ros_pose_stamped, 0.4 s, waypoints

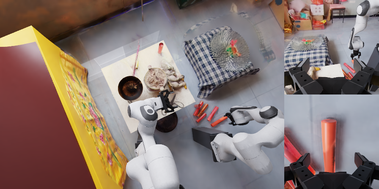R 134 -601 -419, -13 25 -96, -91 -42 2, 85. L 360 87 288, 16 -88 -44, -98 -18 0, 85. Camera 287 298 1285, 13 0 -99, -10 -100 -1
right_pose: {position: {x: 0.1336, y: -0.6014, z: -0.4193}, orientation: {x: -0.835, y: 0.532, z: 0.124, w: 0.069}}
right_gripper: {position: 0.0849}
left_pose: {position: {x: 0.3603, y: 0.0872, z: 0.2880}, orientation: {x: 0.651, y: -0.544, z: 0.406, w: 0.339}}
left_gripper: {position: 0.0850}

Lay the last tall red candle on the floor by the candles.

right_pose: {position: {x: 0.1483, y: -0.6175, z: -0.3270}, orientation: {x: -0.836, y: 0.532, z: 0.112, w: 0.070}}
right_gripper: {position: 0.0850}
left_pose: {position: {x: 0.3600, y: 0.0878, z: 0.2880}, orientation: {x: 0.652, y: -0.543, z: 0.404, w: 0.341}}
